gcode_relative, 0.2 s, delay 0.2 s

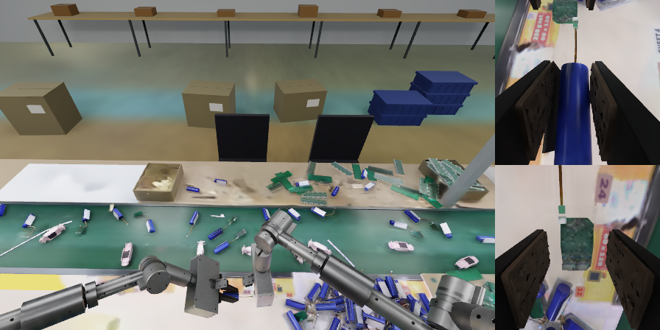R 393 -43 84, 1 0 -100, 100 10 1, 37. L 379 44 83, 3 -69 -73, -100 -6 1, 22. Base. Camera 83 0 890, 75 -1 -66, -1 -100 0

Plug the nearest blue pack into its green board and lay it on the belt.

T1 G91 G1 X0.3 Y-0.7 Z1.0 A0.0 B0.0 C0.0 S37.5
T2 G91 G1 X0.0 Y0.0 Z0.0 A0.0 B0.0 C0.0 S0.0
